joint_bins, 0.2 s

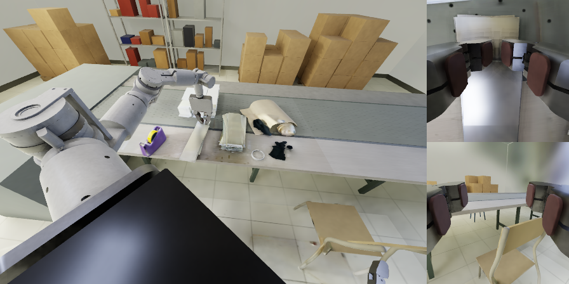R joints 61 -115 103 89 -39 44 -165, 457 -411 165, 99 2 13, 2 -100 1, 101. L joints -5 53 38 -39 -115 58 -28, 714 724 23, 23 12 -97, 48 -88 1, 25. Torso joints 343. Base. Head 42 46. Camera 46 40 782, 52 46 -72, 67 -74 2

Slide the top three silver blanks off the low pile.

128 128 128 128 128 128 128 255 128 128 128 128 128 128 128 70 128 121 124 128 128 128
